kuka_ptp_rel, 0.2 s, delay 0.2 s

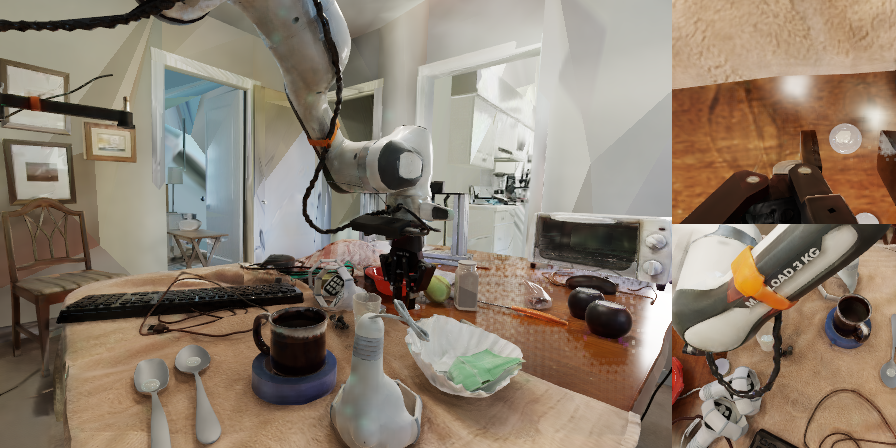R joints -5 46 4 -87 -5 134 10, 709 -15 28, -1 0 -100, 15 99 0, 31. Camera 159 -415 242, 66 74 -9, 75 -66 2

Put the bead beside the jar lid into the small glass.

PTP_REL {A1 0.02, A2 0.34, A3 -0.02, A4 0.16, A5 -0.02, A6 0.18, A7 0.02}
GRIP(30.0)
